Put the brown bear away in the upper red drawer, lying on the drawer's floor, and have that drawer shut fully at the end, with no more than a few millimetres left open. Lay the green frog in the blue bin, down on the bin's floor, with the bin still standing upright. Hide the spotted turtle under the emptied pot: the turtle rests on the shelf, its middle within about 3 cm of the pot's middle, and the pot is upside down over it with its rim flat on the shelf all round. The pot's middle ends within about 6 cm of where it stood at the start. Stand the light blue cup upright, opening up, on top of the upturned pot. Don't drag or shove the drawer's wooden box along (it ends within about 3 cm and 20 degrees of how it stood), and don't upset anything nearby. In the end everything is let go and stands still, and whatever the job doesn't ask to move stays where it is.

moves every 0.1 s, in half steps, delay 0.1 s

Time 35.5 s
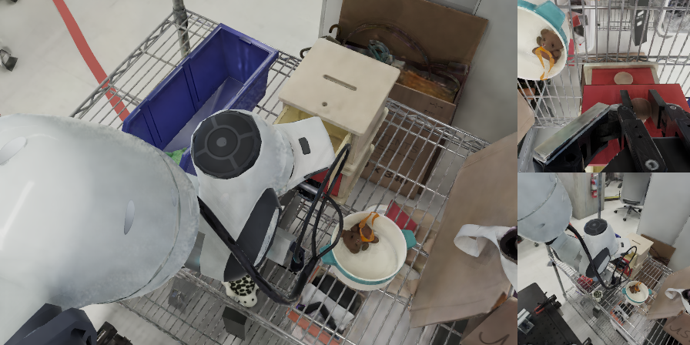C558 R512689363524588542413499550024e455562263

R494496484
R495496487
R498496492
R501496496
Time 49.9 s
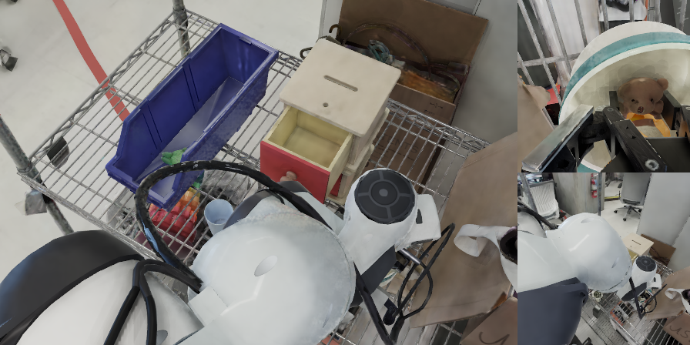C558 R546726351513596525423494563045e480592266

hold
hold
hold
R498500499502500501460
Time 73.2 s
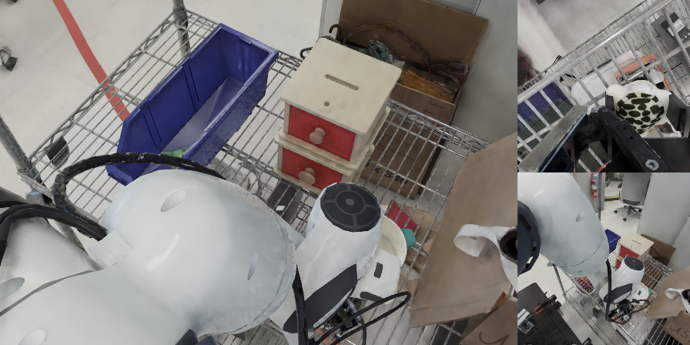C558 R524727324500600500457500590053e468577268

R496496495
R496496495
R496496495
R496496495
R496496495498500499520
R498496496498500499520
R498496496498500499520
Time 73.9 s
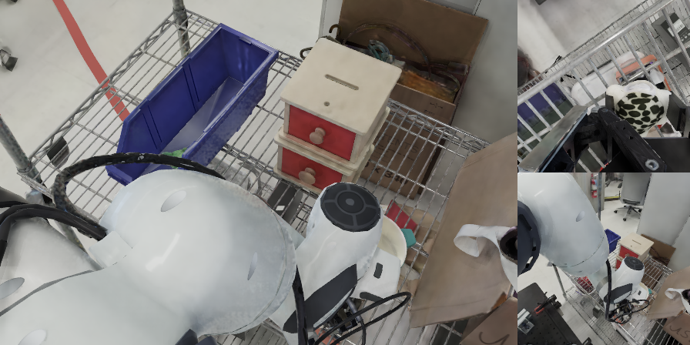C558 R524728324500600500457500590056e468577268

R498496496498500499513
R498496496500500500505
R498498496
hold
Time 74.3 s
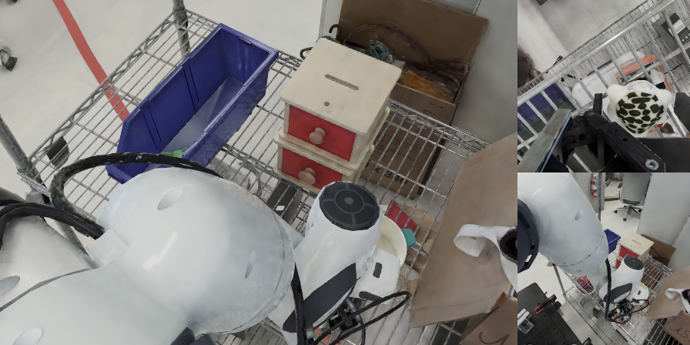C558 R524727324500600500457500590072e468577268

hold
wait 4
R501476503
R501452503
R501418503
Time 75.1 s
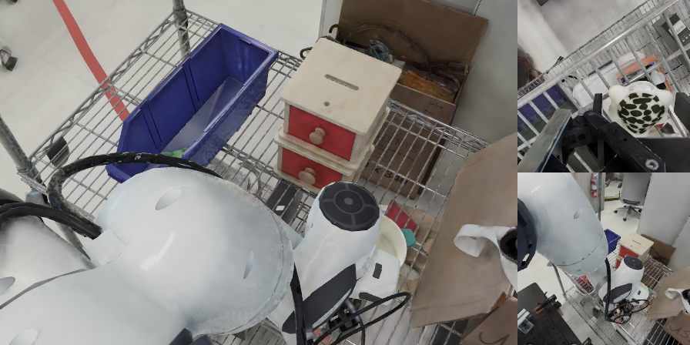C558 R524726324500600500457500590072e467575267

R498394499
R495388497499500502482
R493392493497500501482
R491414492497500501484
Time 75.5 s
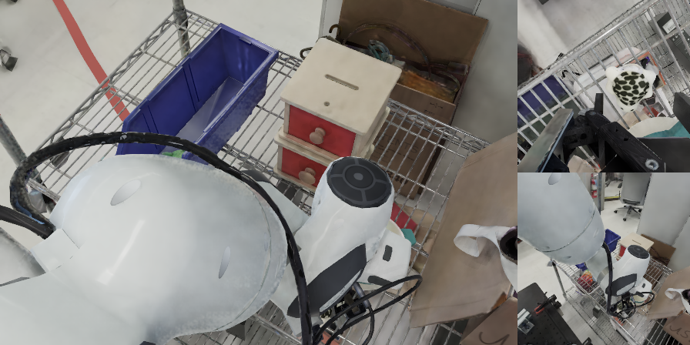C558 R525715325500600501457500590070e464569264

R491434492497500501494
R493462493
R495484494
R496496495
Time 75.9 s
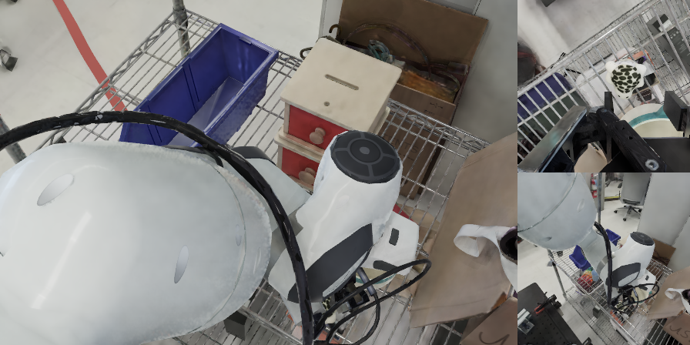C558 R524702324500600500457500590054e460562260

R498502496
hold
hold
hold
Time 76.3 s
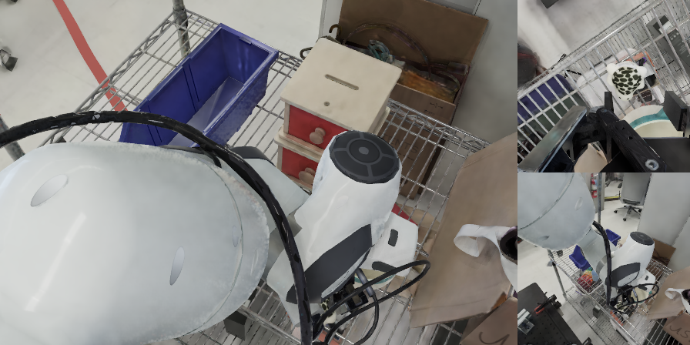C558 R524702324500600500457500590054e459562259

hold
hold
hold
hold
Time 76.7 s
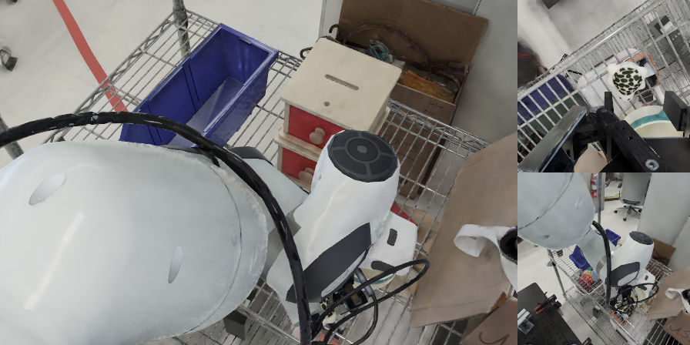C558 R524702324500600499457501590054e459562259

Re502502501
R502502501498500499500e502502501
R500504500498502496500e501502503
R498504499495502494500e499502504
R496508499493504493500e498502506
R494510498490506490500e498504506
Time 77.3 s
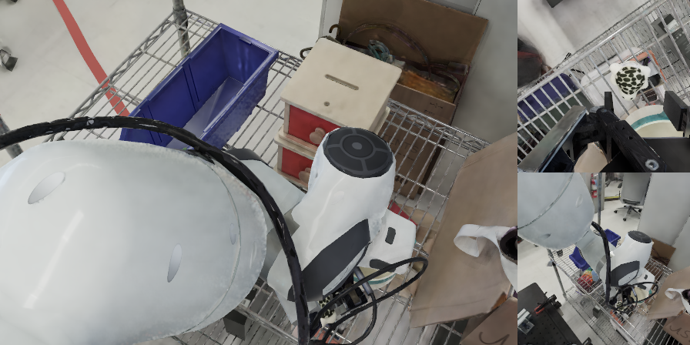C558 R524702323502600497458503591054e459562260

R493512495489508488500e497504508
R493514495489508485500e497504508
R492516497488508482500e498506511
R491518499489510480500e498506511
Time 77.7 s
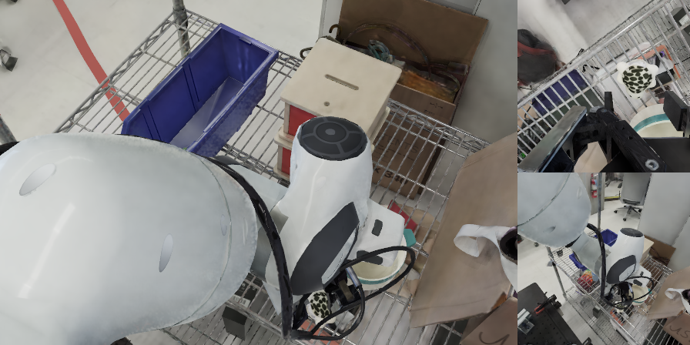C558 R524702322509599490462512592054e458562260

R491520503490510479500e497508512
R489520505493510476500e498508513
R489520509494510474500e497510515
R489520512496508473500e497510515
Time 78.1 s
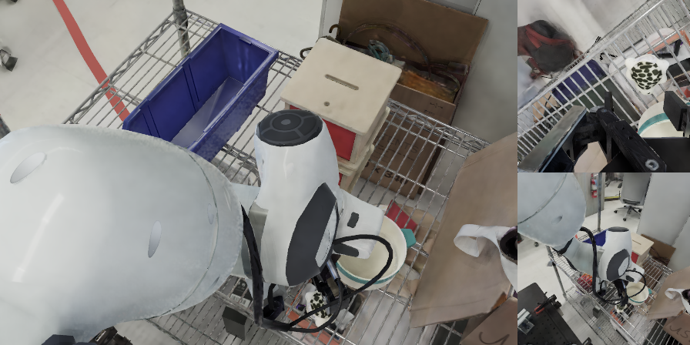C558 R524703322522596484469523592054e457562262

R487518515500508471500e497510515
R488518518503508471500e497510515
R485518521506506470500e497510515
R485518526509504472500e497510515
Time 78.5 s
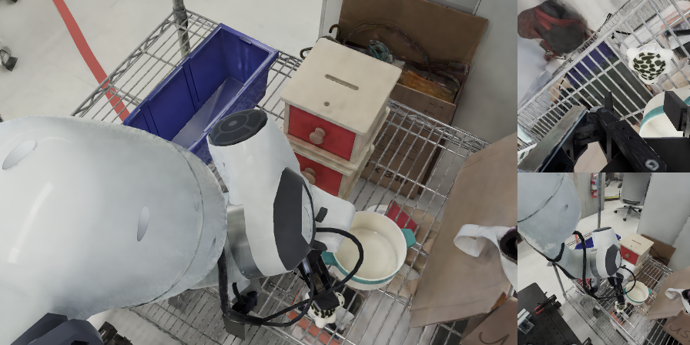C558 R525704323538591481477529593054e456562263

R482518529512502472500e497510515
R479518531515502474500e495510514
R476518535519500476500e495510514
R472518537519498479500e495510514
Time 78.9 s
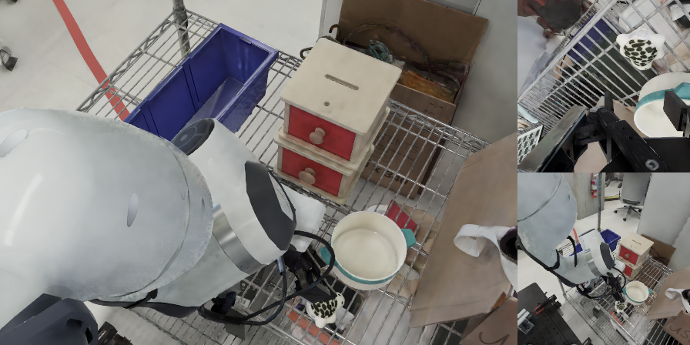C558 R525703327553584486484526595054e455563265

R470518537521498480500e495510514
R467520538523496484500e495510514
R466520535522496486500e495510514
R463520533521494490500e497508512
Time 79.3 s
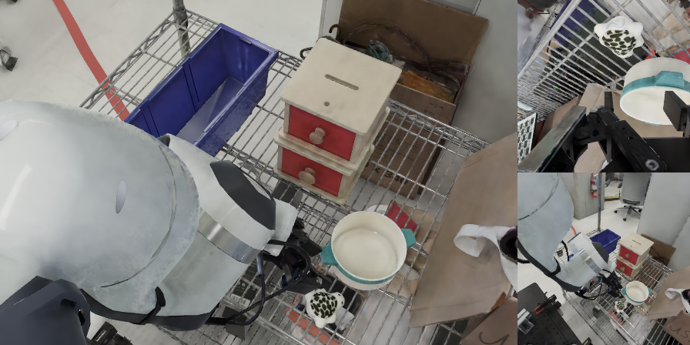C558 R523703333564577495486518597054e453564267

R462522530520494492500e497508512
R462522527519494496500e498508511
R461524525518494498500e498508511
R463524523514494500500e499508509
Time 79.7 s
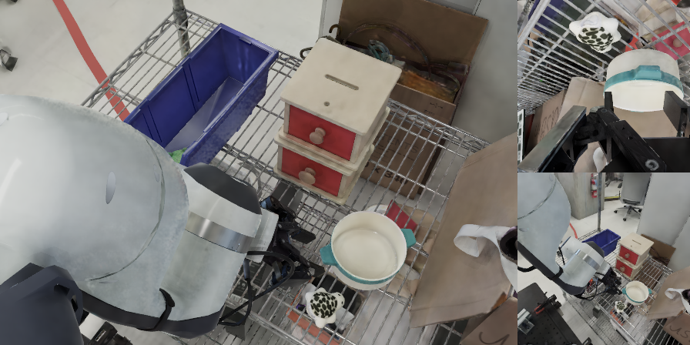C558 R521702337570572506484508598054e452564268

R463526518512494501500e500508510
R465526512508494503500e502508508
R469526506504496505500e503508507
R473526501501496506500e504506505
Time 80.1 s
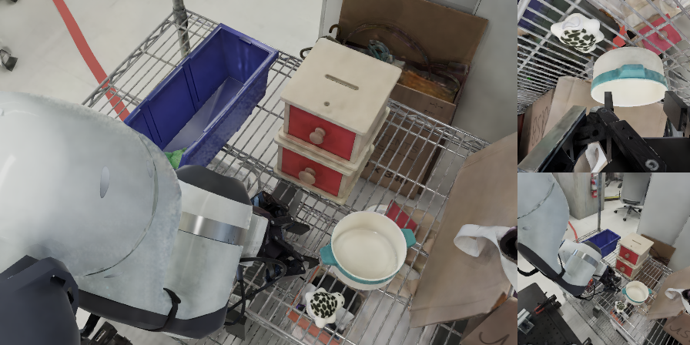C558 R520702341571569512482501598054e451564268

R475526497500498507500
R475526497498498506500
R473526496498498506500
R473526496497498508500
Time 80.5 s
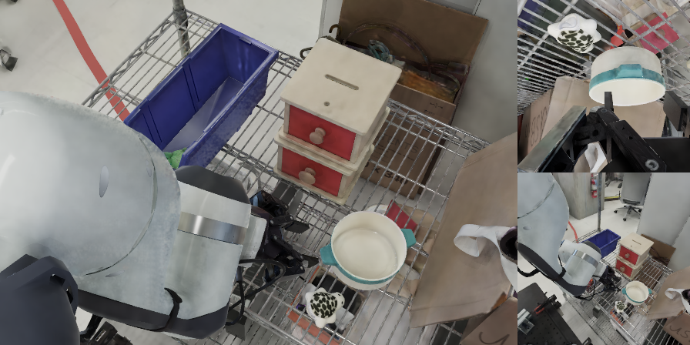C558 R519702341571569513482500598054e451564269

R478524497498498506500
R485516497
R494510498
hold
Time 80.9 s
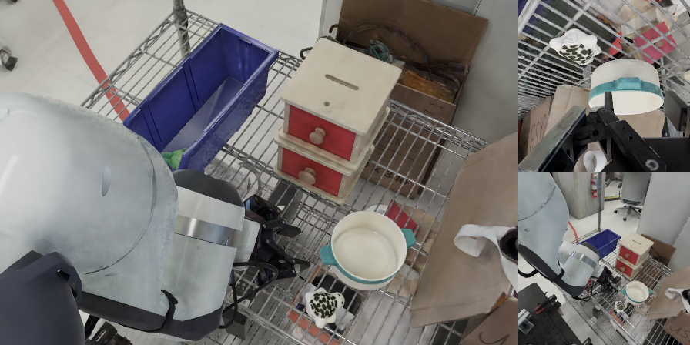C558 R516705341570570513481501598054e452565269

hold
hold
hold
hold
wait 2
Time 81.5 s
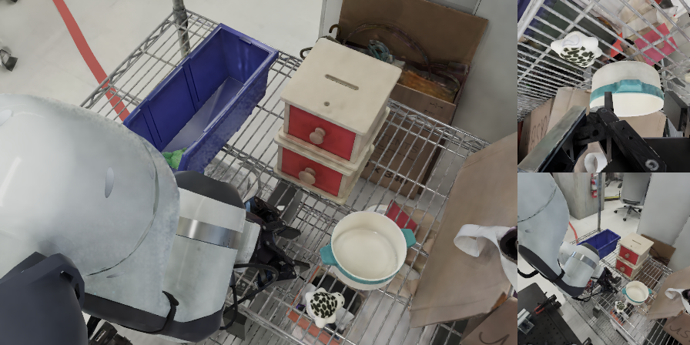C558 R516706340570570513481500598054e452565269

hold
R501496503
R501496503
R521514505500494500500
R540532505500490500500
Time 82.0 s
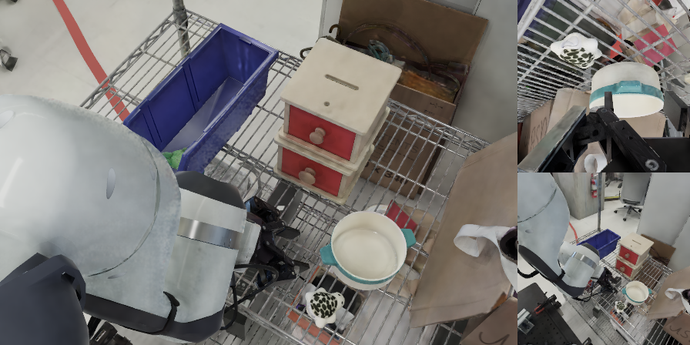C558 R516706340569571513481500598054e452565269

R554548506500492500500
R562562506
R557564512
R548562518
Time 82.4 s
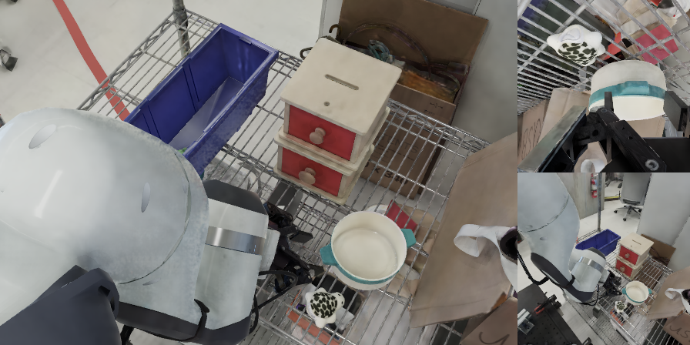C558 R523710340569571516477500597054e456569270

R532546520
R520532516
R511518512
R506512509
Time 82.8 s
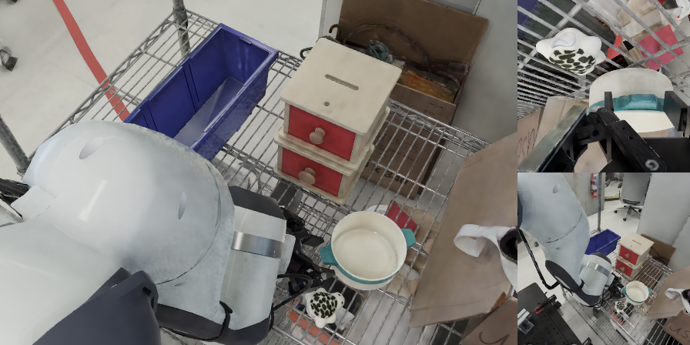C558 R527715342569571516477501597054e460574272

R505508506
R505508503
R503508502
R503506502
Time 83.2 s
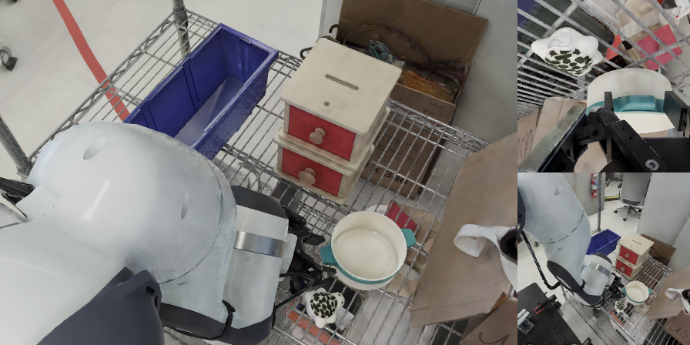C558 R528716342568571516477500597054e460575273

R501504503
hold
R498498503
hold
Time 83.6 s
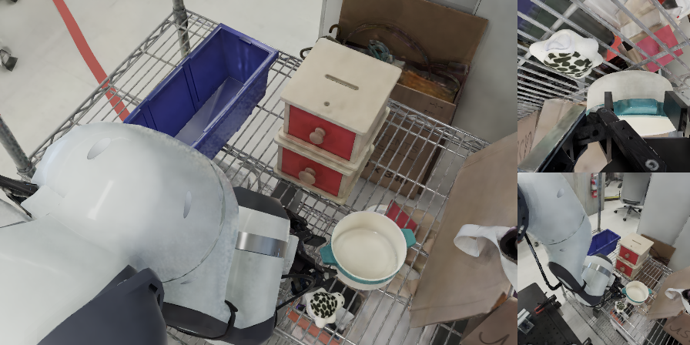C558 R528717342569571516477500597054e460576273

hold
hold
hold
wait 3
R499498497500498500460
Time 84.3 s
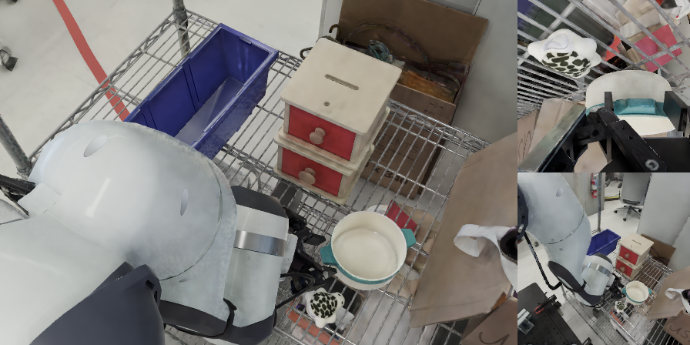C558 R528717343569571516477500597054e460576274

R499498497500498500460
R499498497500498500460
R499500497500500500460
R498500499500500500467
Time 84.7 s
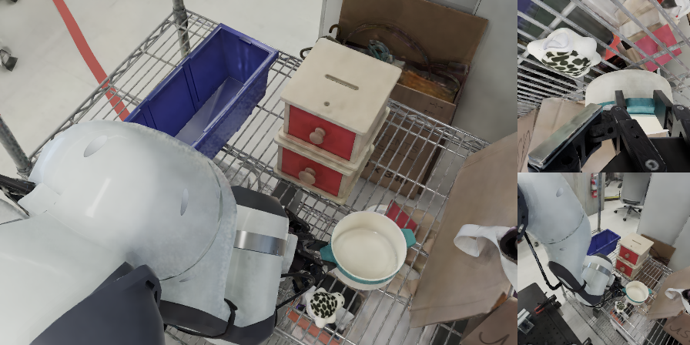C558 R528717343569571517476500597030e460576274

R497500498499500502475
R497500498499500502475
R497500498499500502475
R497500498
R498500499
R499500497
R499500497
R499470497488488489490
R499442497477478480490
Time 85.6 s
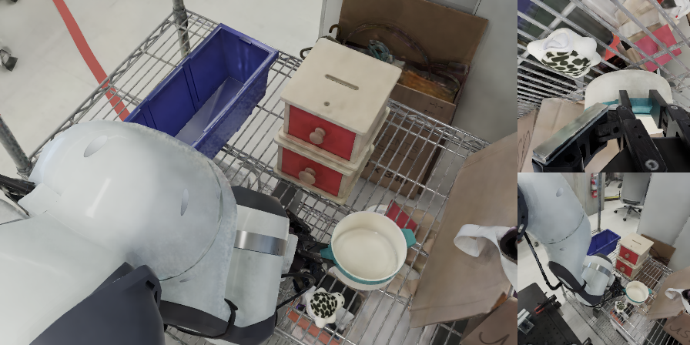C558 R528717343569571517476500597025e459575274

R501416491456458465490
R507396486439444451490
R509394480424434441490
R510400475416430438490
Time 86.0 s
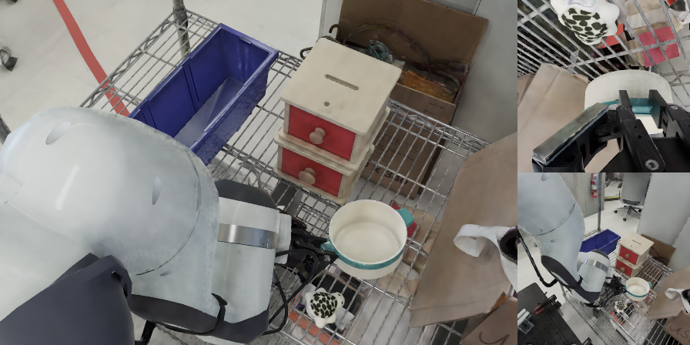C558 R528709342573565518458524588025e455571273

R510412471413430440490
R511422469410430441490
R513430470406434443490
R514434473403436443490
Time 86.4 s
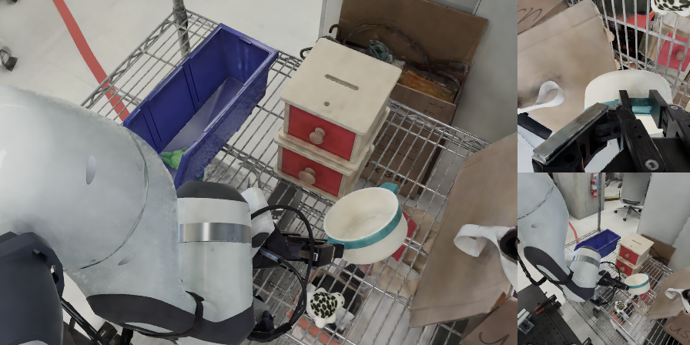C558 R529699338582554521444567549025e448565272

R513440477400438444490
R514442480399438446490
R512448482398440447490
R512450482398442447490
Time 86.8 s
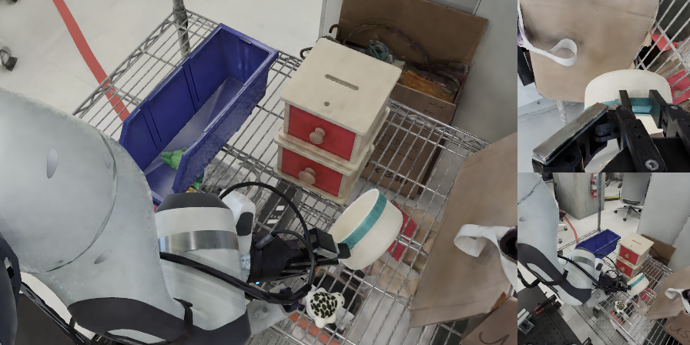C558 R530695334586546523455589491025e443563271

R511452483396444446490
R510452485396444446490
R509456487396446446490
R510458490398446447490
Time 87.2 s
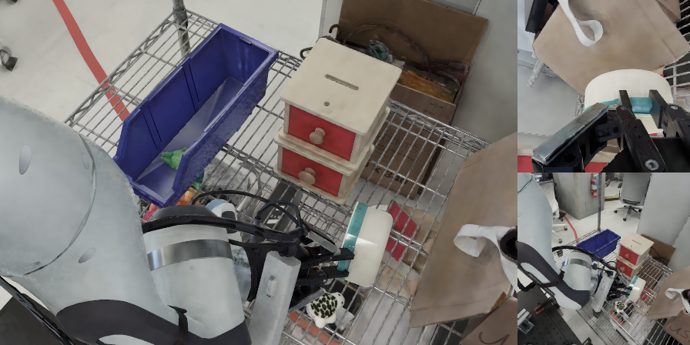C558 R532692329588540525484575436025e440562272

R510466492404448449490
R509474497409452452490
R508490503418458456490
R506504509428464460490
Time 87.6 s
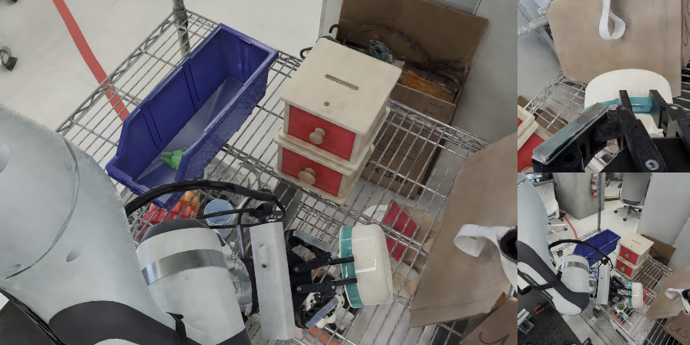C558 R532690326589537529515535408025e437562273

R497516512444470469490
R488522514457476478490
R473524508472484488490
R458528501482488498490
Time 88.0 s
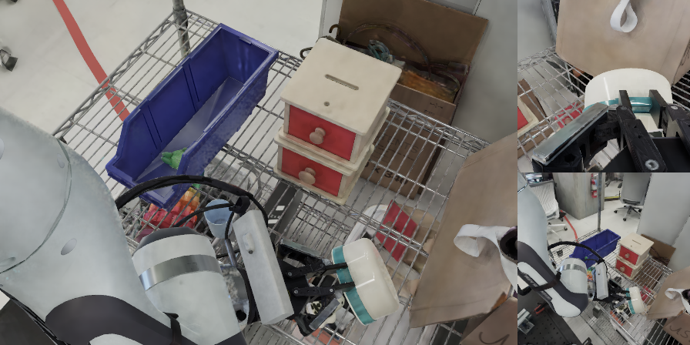C558 R531693325588536530530506405025e434564275

R451538491488494504490
R446546487492496509490
R446550487492498512490
R449554487493500514490
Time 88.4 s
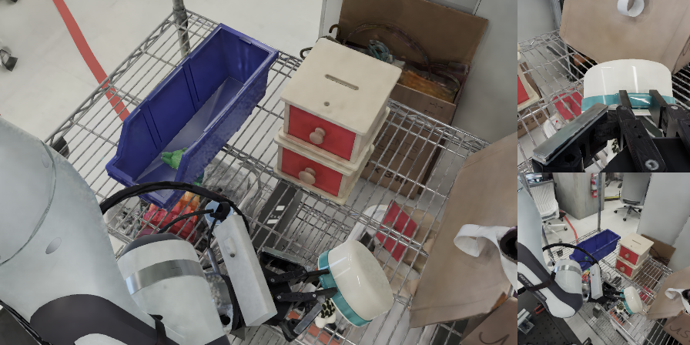C558 R524698323586540531533501406026e432564276

R449564487493500517490
R449574487494502520490
R455578491495502518490
R463580494496502517490
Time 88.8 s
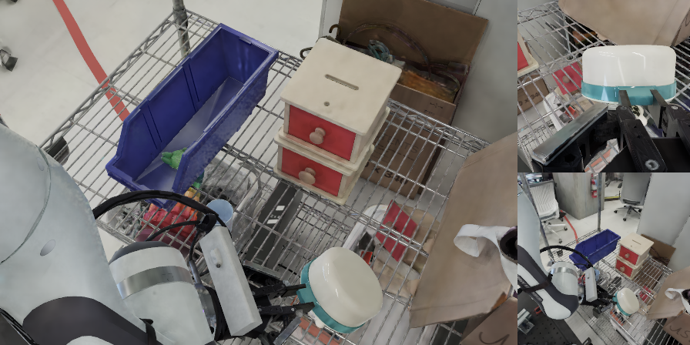C558 R516706320582549530535499406026e432565277

R475574497497504515490
R484570501498504513490
R493566507501504513490
R496566509502504511490
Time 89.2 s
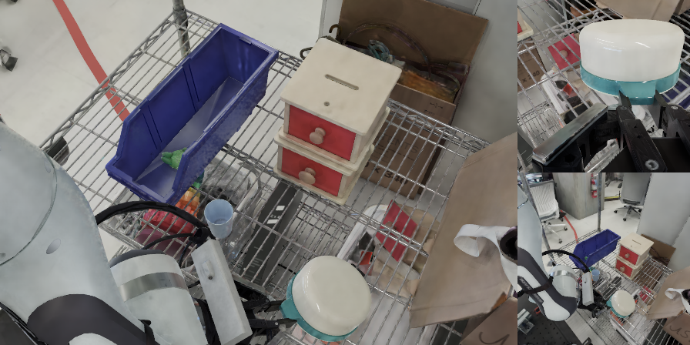C558 R511715318578556528535498406026e432568280

R499564512502504508490
R501564513502502508490
R504550515503502507490
R508536517
